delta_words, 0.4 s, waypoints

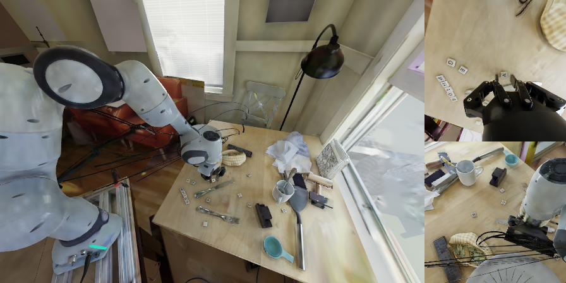R -5 688 418, 1 100 1, 97 -1 24, 39. Camera 709, -1 68 73, 100 2 0

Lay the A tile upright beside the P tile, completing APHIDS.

R down 7 away 2 cw 1 tipleft 1 close 1
